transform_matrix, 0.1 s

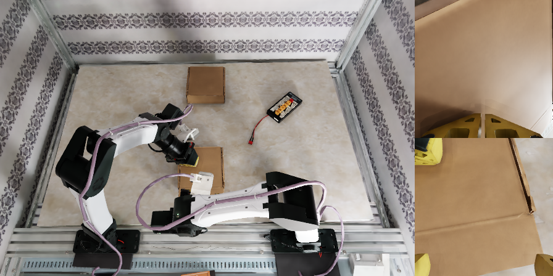R 121 2 99, 67 -15 -73, -17 -98 4, 69. L 243 38 63, -19 -58 -79, -28 -74 61, 0. Camera -179 -23 966, 50 1 -87, 0 -100 -2
right matrix: 0.721 -0.169 0.672 0.121 -0.095 -0.985 -0.145 0.002 0.687 0.041 -0.726 0.099; gripper: 0.069
left matrix: 0.940 -0.281 -0.195 0.243 -0.341 -0.737 -0.583 0.038 0.020 0.614 -0.789 0.063; gripper: 0.000

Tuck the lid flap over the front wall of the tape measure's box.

right matrix: 0.700 -0.162 0.695 0.127 -0.114 -0.987 -0.115 0.021 0.705 0.001 -0.710 0.093; gripper: 0.070
left matrix: 0.940 -0.265 -0.215 0.234 -0.341 -0.754 -0.562 0.045 -0.013 0.601 -0.799 0.056
